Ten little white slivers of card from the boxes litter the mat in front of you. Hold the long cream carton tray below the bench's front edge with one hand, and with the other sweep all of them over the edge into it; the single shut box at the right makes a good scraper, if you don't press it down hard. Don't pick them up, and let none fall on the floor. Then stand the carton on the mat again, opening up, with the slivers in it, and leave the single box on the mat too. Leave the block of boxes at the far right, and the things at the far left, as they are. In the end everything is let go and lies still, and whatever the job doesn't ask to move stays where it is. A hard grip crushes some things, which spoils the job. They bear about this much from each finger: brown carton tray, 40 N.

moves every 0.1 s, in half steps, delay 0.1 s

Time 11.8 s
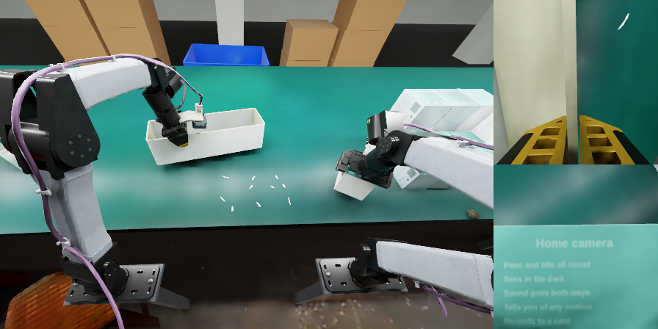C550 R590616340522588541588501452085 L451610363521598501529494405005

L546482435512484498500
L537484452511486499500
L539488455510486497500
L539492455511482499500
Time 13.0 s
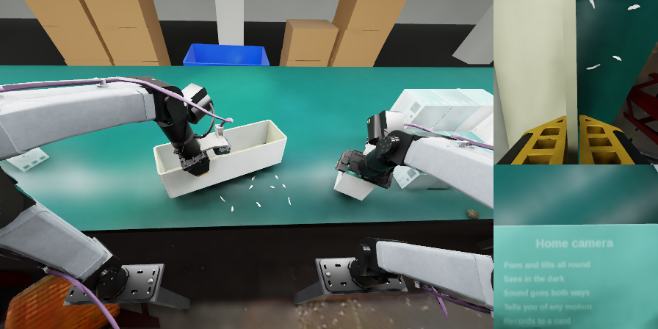C550 R590616340522588541588501452085 L471607332520598505543496410005

L535496436510480497500
L531494450510484497500
L526494453511482496500
L524498450510482497500
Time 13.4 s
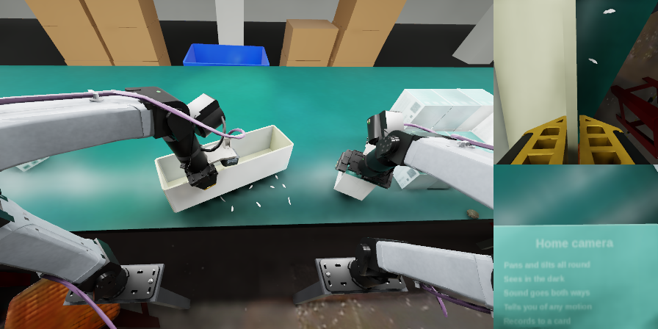C550 R590616340522588541588501452085 L476607322519598507548497412005

L525500435510480497500
L523498448509486495500
R496502505500490500490 L518498451509484495500
R491500508500480500490 L516498447510482497500
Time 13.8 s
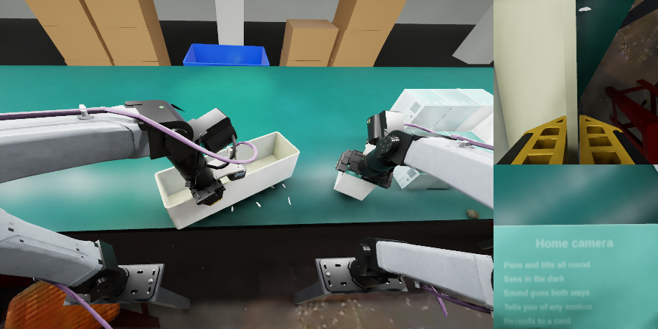C550 R590616340522588541588501453085 L481606310518598507551497414005

R488500511500472500490 L518500435510482497500
R488500511502476499490 L516500447510486497500
R487500514502472499490 L508500449510484497500
R487500517502470499490 L503502445510482497500
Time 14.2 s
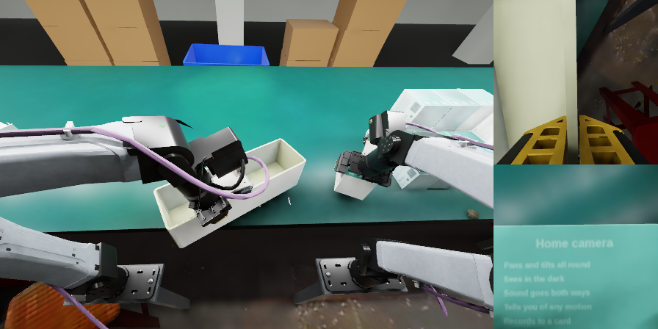C550 R589616341517589542593500462085 L485606299518598509554497416005

R485500518503466501490 L505504431510482497500
R487498517503472501490 L503502448508486498500
R485496518504472500490 L497502451508484498500
R484496521505468502490 L493504447509484500500
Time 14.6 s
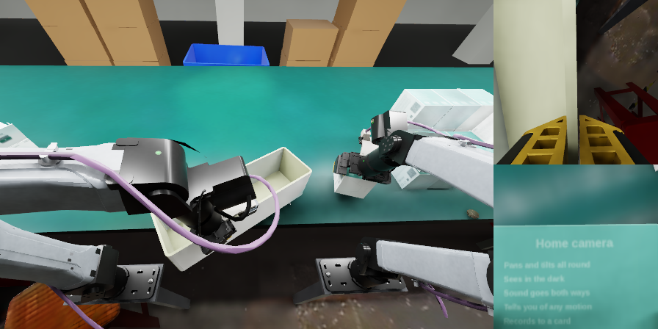C550 R588617342512589543597499475085 L487606287519598510557497418005

R482496522505466502490 L491504431510486501500
R486496520504472502490 L488504447509488500500
R481496520504470502490 L485504453509484500500
R480494521504468502490 L483504450509484500500
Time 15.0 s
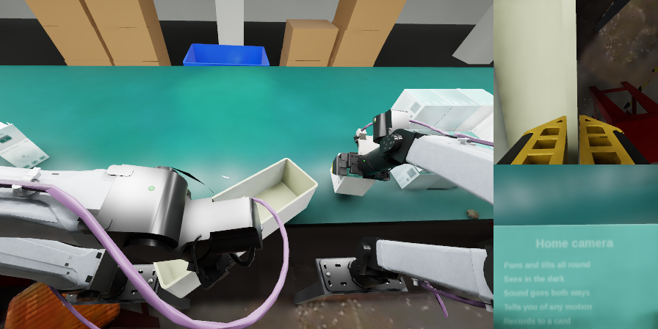C550 R586617343506589544599499488085 L489606275519598510558497419005

R479496519504464502490 L484504435510486501500
R482496517504470502490 L486504451509488500500
R479498516504470502490 L489504456510486501500
R475498517504468502490 L492504454512484500500
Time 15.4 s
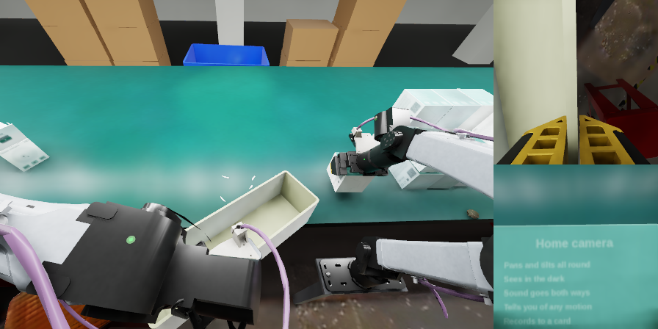C550 R585617345500589545600499502085 L488606263519598510560496420005

R473498517505464504490 L495504438512486500500
R476496514505470504490 L499502454511488499500
R472496516505470504490 L501500458510486497500
R469498515503468505490 L501498453512486498500
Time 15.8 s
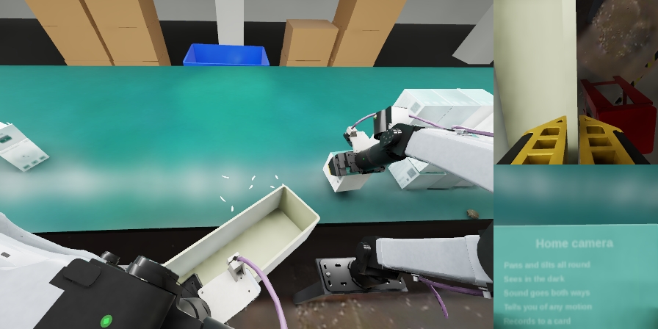C550 R583617346494589544599499516085 L487607251518598510561497421005

R463498516503464505490 L501500437512488498500
R466500512503470505490 L500500452512492498500
R455500509500468504490 L498512460512488498500
R444500511500466504490 L496522461513488499500
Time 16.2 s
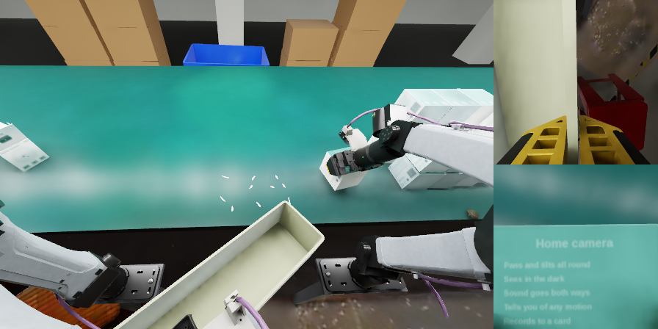C550 R581617348489589544596498528085 L487607238518598510563496422005

R430500514501460506490 L498530448513490499500
R442500507499468507490 L499524462512494498500
R435502507499470507490 L501540486510494494500
R424500508498468505490 L505560502509496492500
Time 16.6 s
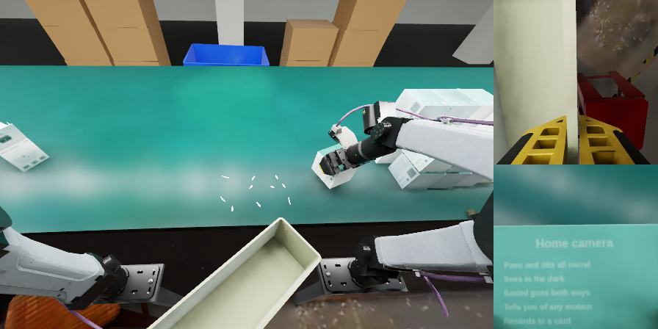C550 R574616351483589542591498542085 L486611229515598512564499423005

R406502509498464505490 L505586504509498492500
R427502505498472505490 L500578509511500496500
R430502505498472505490 L503580510510502494500
R427502509498472505490 L507582512508504491500
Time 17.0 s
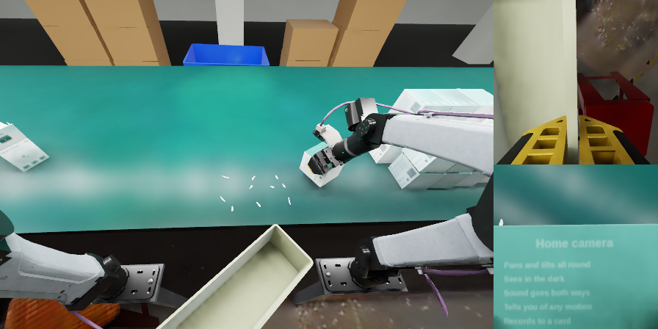C550 R563617353477589539583498555085 L485620228515598512565500424005

R415502512498466505490 L503596517509504492500
R427502505499472507490 L502582520510504494500
R427502505499472507490 L504580516509506492500
R423500507499470507490 L507582517507506489500
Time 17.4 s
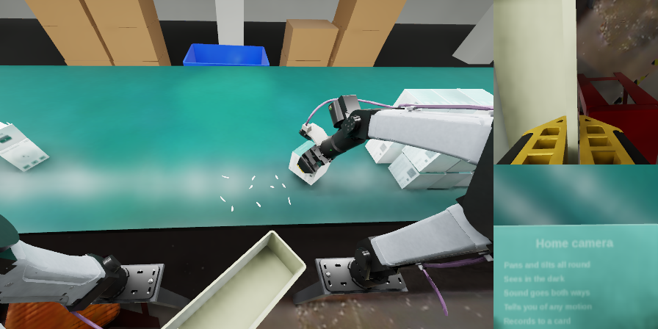C550 R554617355472590535575498566085 L484632229514598513565500424005

R412500511498466505490 L502596520509508492500
R425500506498470505490 L500580521510508494500
R428502502497472506490 L506576522509510492500
R425504501497470506490 L507578524506512490500
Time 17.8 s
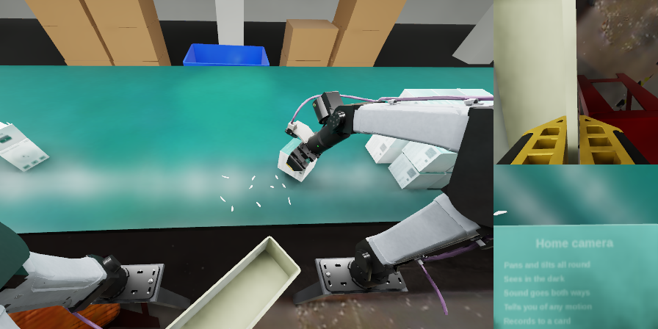C550 R544616358468589531565497576085 L484644229515598513565500424005

R414504503496466505490 L502594531509514492500
R425506494494470506490 L500578532510512494500
R426506491494470506490 L507570544508516493500
R425506489491468505490 L513564555506520490500
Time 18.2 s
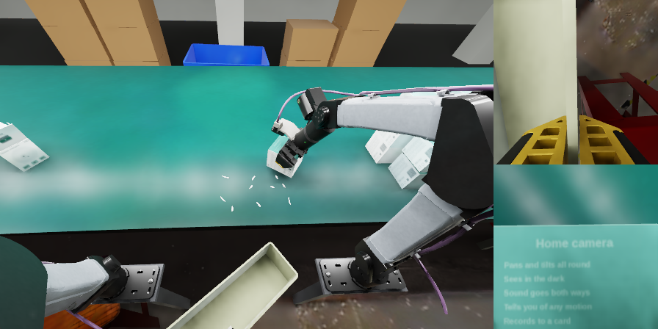C550 R534616361463589528554496584085 L483656231515598512561500421005

R415508493490464503490 L510576570507526492500
R428510483489470504490 L503562558509524495500
R432512477488470502490 L508546562508530493500
R432514474487468501490 L516530569505536493500
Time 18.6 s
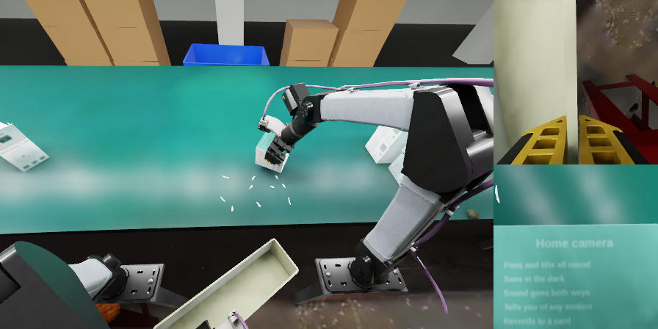C550 R523616364459588525542494590085 L484666239517598512556500417005

R420512481487464501490 L515532588503540494500
R433512476487470501490 L504528571505534497500
R436514472485470502490 L499522567506540499500
R436516472484468500490 L503512567503546498500
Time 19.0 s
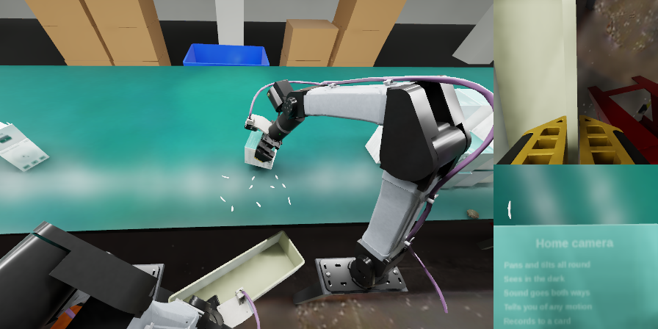C550 R513616367457588520530493595085 L487669251520598510548500412005

R423516477484464500490 L508508583503548498500
R437516469484468500490 L503508570505538497500
R436518465483468498490 L503506563505544497500
R440520463482470496490 L504504555502546496500
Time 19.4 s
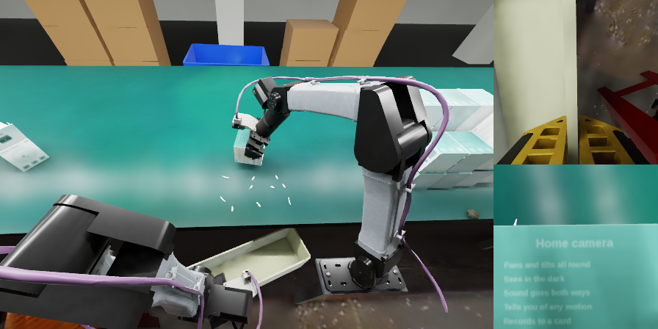C550 R502616370455588514516492598085 L489670263521598508535500406005

R435520470483470498490 L503504563501542497500
R441524465481472499490 L499504560503538498500
R463522459480478497490 L497504531503534498500
R472524458480484497490 L500504521502532496500
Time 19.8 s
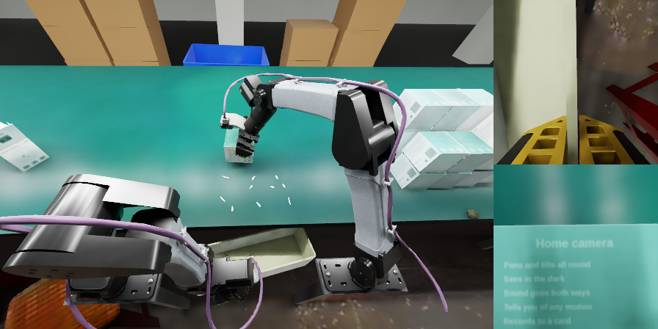C550 R493616372454588510505492600085 L490670274521598505523500403005

R477526460480488497490 L504504519501528497500
R474528462481490499490 L504504523500522496500
R473528460481492499490 L507504524500518496500
R475528459481492499490 L505504518501518497500
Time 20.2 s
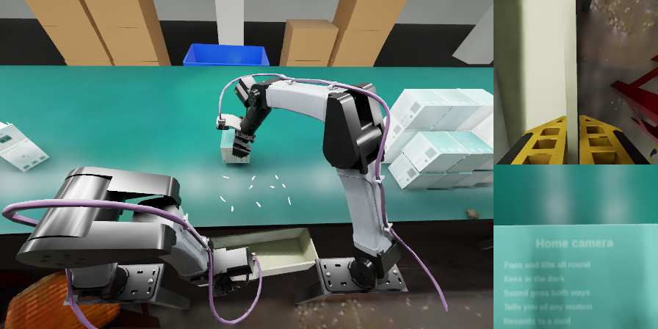C550 R490618372454589507501492600085 L490670277522598503514500401005

R474524462483492498490 L506504515501518497500
R476522465483494498490 L503504514501518497500
R476524465483494498490 L499506514499516498500
R484522463483494498490 L496506509500514500500
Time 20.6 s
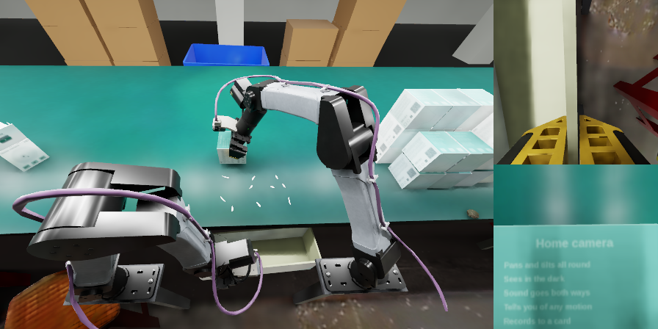C550 R487619372454589507499492600085 L492670280523597503509501400005

R490522462483496498490 L497506502500512500500
R493520460483496498490 L496506498500510500500
R494518462483496498490 L494506497500508500500
R494518462483496498490 L494506497497506499500
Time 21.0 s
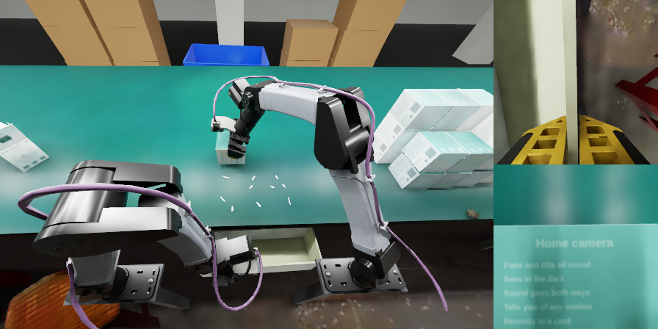C550 R486620372454589506499492600085 L492670281523597502506501400005

R494518462483496498490 L494506497497506499500
R495518464483498498490 L494506497
R498516471486498499490 L496504498
R502512483490500499490
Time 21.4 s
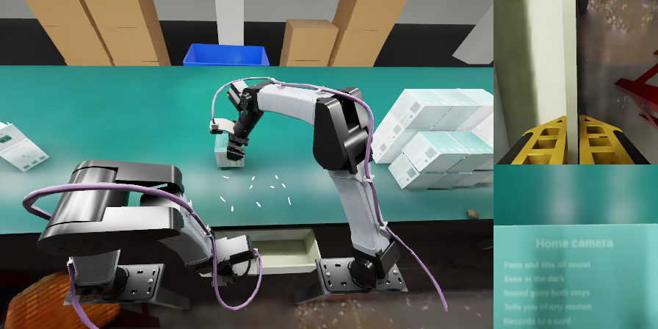C550 R485621369454589502497496600085 L491670281523597501504500400005

R505508493495502498490
R505506497
R504504500
R504504500
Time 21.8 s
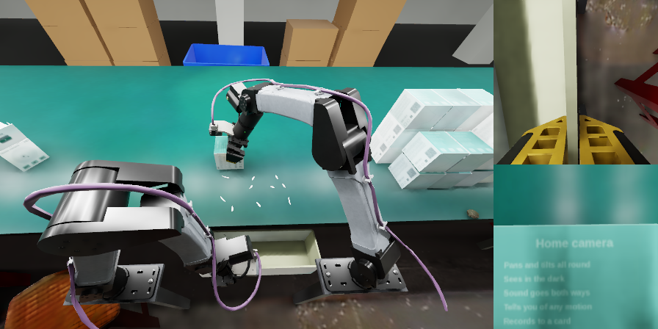C550 R485621367454589499497499600085 L491670281523597501503500400005

R504504500
R504504500
hold
hold
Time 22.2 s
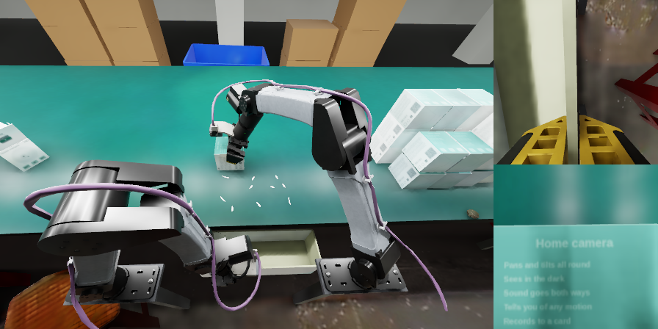C550 R485622367455589498497500600085 L491670281524597501503500400005

hold
R499496503
R499496503
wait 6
R499504503
R499510503
R499516503
R499518503
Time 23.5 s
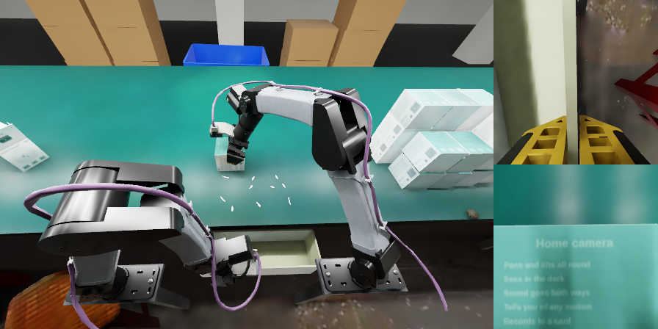C550 R485623366455589498497501600085 L491670281524597501503500400005

R495516507
R494512510
R495516507
R498520504
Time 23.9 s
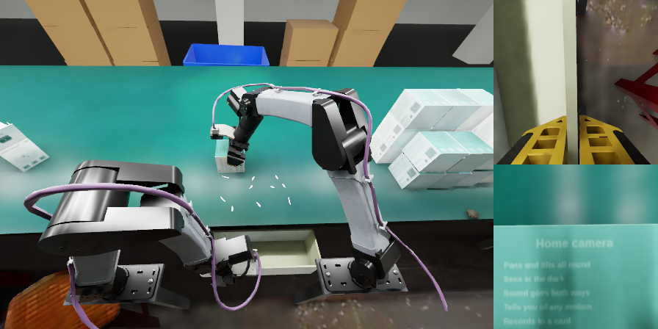C550 R485624366455589498497501600085 L491670281524597501503500400005

R498522501
R501526497
R502528492
R502532487
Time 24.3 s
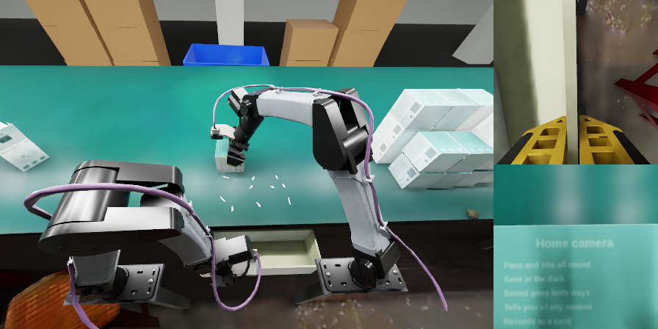C550 R485625367453588498497500600085 L491670281524597501503500400005

R503532469
R502532451
R504534434496500493490
R501534421492498491490
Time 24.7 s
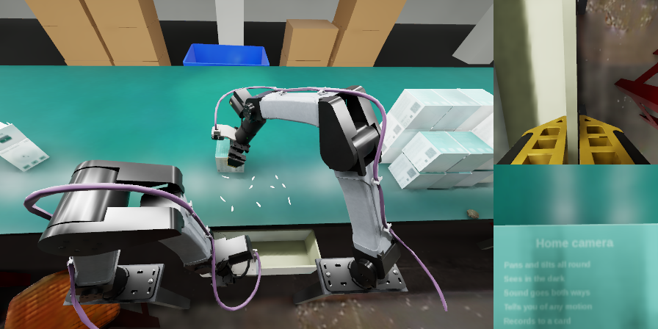C550 R485624366451587503498495600085 L491670281524597501503500400005

R506534414490500490490
R510534412489500488490
R512532411490500487490
R500500500500500500490
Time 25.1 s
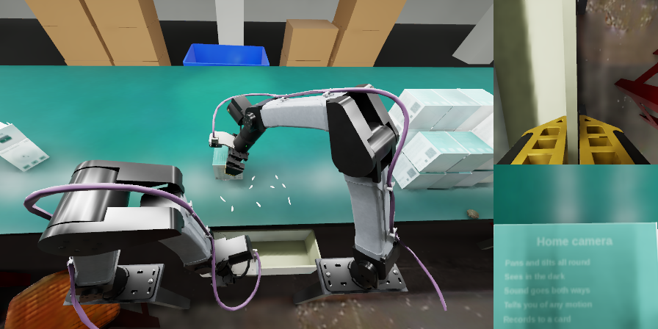C550 R484625358449586503498496600086 L491670281524597501503500400005

R500500500
R497500511
R494500506
R495500507
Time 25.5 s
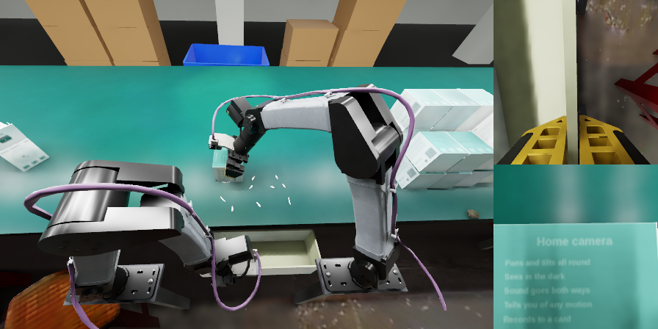C550 R484625356449586502498496600086 L491670281524597501503500400005

R496490518496498493490
R497480527492496486490
R498482540495496487490
R507488540496496489490
R520502532496498489490
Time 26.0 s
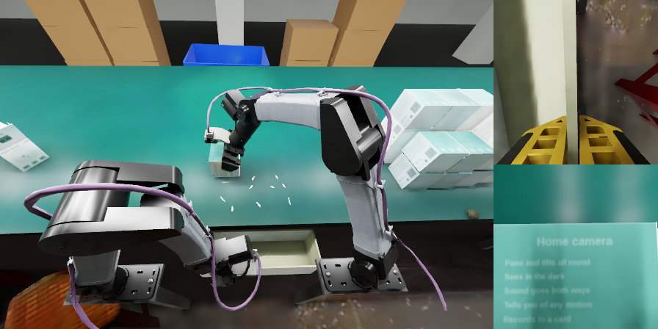C550 R481621360452587500497498600086 L491670281524597501503500400005

R522510522497498490490
R518510520498496492490
R511504519500496496490
R506500527
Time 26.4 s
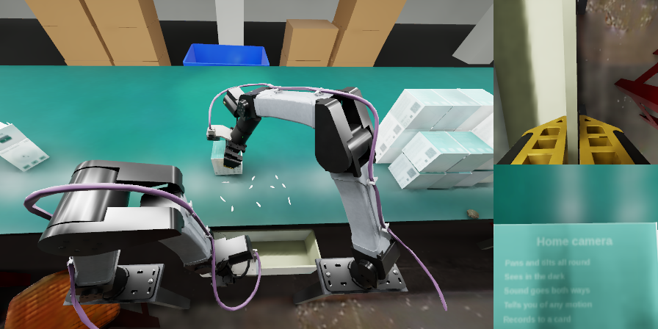C550 R483622363455589497498502600086 L491670281524597501503500400005

R507500528
R507500528
R507502524
R507500517
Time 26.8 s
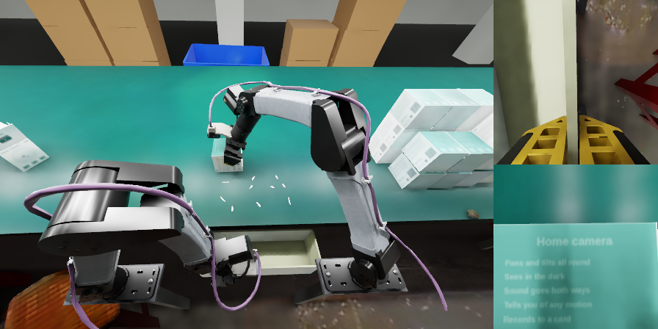C550 R483622366455589498498501600086 L491670281524597501503500400005

R506500510
R505500509
R503498510
R503498510
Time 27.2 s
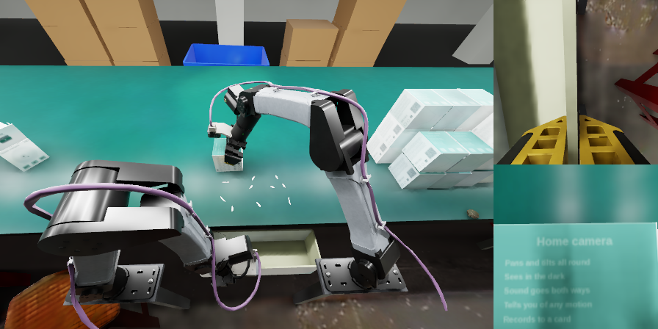C550 R483623366455589498498501600086 L491671281524597501503500400005

R503498510
R505500504
hold
hold
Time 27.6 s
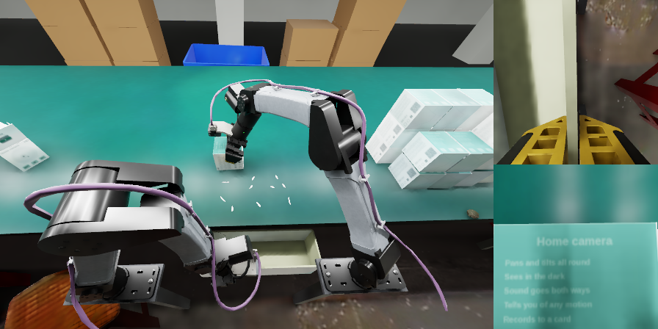C550 R484622368455589498496500600086 L491671281524597501503500400005

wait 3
R497506495501500502490
R497512490500500504490
R498518492
R496516493
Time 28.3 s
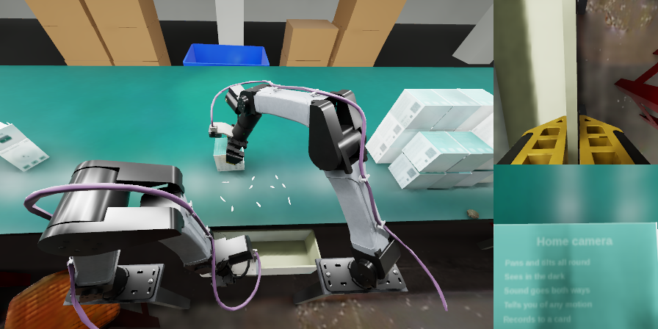C550 R484624367456590497496501600086 L491671281524597501503500400005

R494512497503500505490
R495514496
R498516492
R499518489
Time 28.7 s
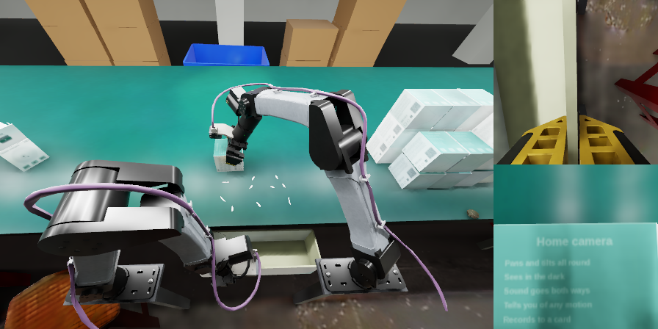C550 R484625368453588498496500600086 L491671281524597501503500400005

R500520488
R501522486
R503524480
R505526476
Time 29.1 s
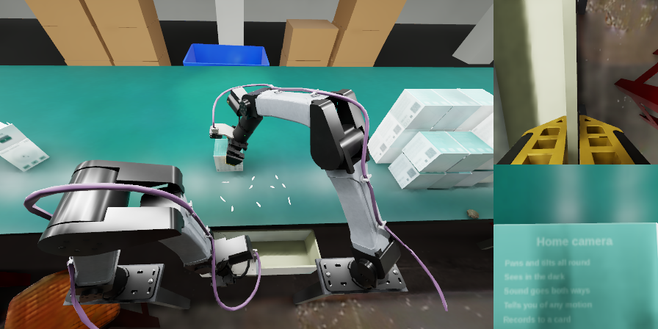C550 R484625368452588498496500600086 L491671281524597501503500400005

R504526463
R504526447499502494490
R504526434496502493490
R502526423495502491490
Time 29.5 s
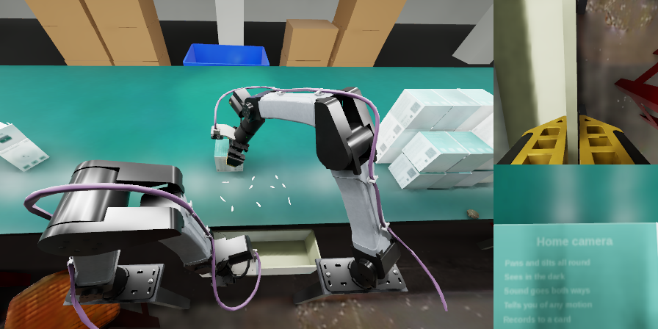C550 R484625367449586501496496600086 L491671281524597501503500400005

R506526416491502489490
R507526415491502489490
R508526417491504489490
R511524418491504489490
